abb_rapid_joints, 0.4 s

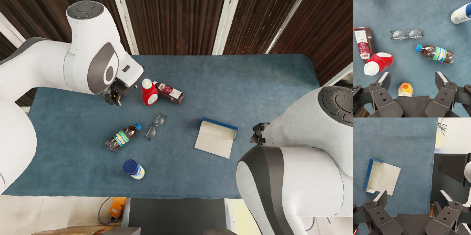R joints 0 -41 1 -154 0 113 44, 329 -250 304, -1 -1 -100, -100 -2 1, 85. L joints -8 4 -2 -118 0 122 69, 552 150 266, 1 0 -100, -83 56 0, 75. Camera 213 -26 863, 39 0 -92, 1 -100 0
T_ROB_R: MoveAbsJ [0.0,-40.6,0.8,-153.9,-0.1,113.0,43.9], vmax, fine, tool0;
T_ROB_R: g_MoveTo 84.9;
T_ROB_L: MoveAbsJ [-8.2,3.6,-2.0,-118.2,0.1,121.9,68.6], vmax, fine, tool0;
T_ROB_L: g_MoveTo 74.8;

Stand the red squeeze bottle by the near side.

T_ROB_L: MoveAbsJ [-8.9,19.2,-3.2,-99.0,1.2,117.7,76.9], vmax, fine, tool0;
T_ROB_L: g_MoveTo 75.0;
